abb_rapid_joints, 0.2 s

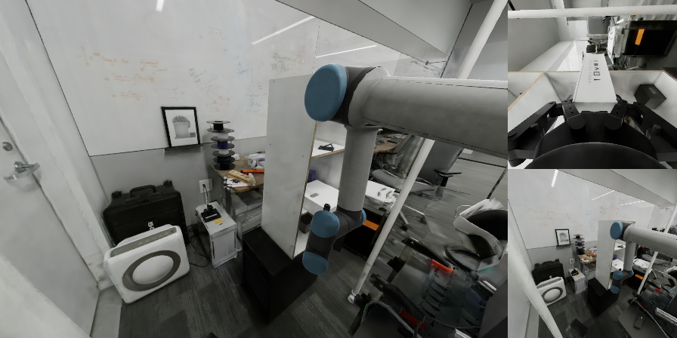R joints -182 -7 104 -97 148 270, 501 -94 -260, 50 -87 0, 0 0 -100, 66. Camera 168 511 216, 78 -48 -40, -52 -85 2
MoveAbsJ [-182.3,-7.0,104.1,-97.5,147.8,269.7], vmax, fine, tool0;
g_MoveTo 66.4;

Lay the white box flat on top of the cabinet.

MoveAbsJ [-182.3,-6.8,105.1,-98.4,147.9,269.7], vmax, fine, tool0;
g_MoveTo 26.3;
